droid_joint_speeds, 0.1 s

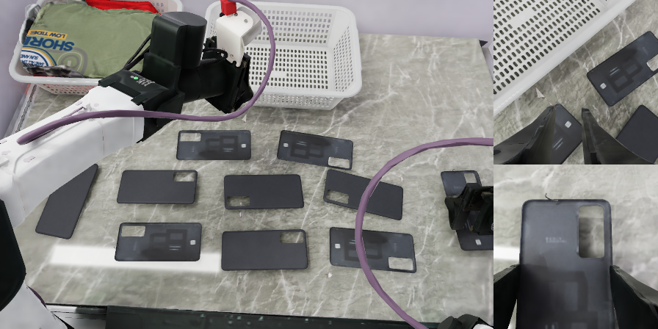R joints -40 75 15 24 -36 -24, 274 -427 43, 88 2 -47, 4 -100 3, 76. L joints -30 104 79 -6 16 4, 429 16 183, 59 -65 -48, -71 -70 8, 24. Camera 9 12 702, 46 0 -89, 1 -100 0

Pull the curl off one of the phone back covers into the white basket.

[0.61, 0.09, 0.38, -0.44, -0.27, -0.21, 0.27, -0.34, 0.46, 0.49, 0.01, 0.37, 0.41, 0.72]
